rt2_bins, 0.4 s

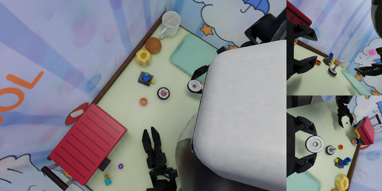R 118 -219 121, 34 63 -69, 73 -65 -23, 67. L 179 68 109, 76 -65 7, -32 -46 -83, 55. Camera 200 85 871, 12 -17 -98, -82 -58 0

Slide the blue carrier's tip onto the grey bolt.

0 112 107 114 117 90 111 112 134 119 125 97 153 124 103
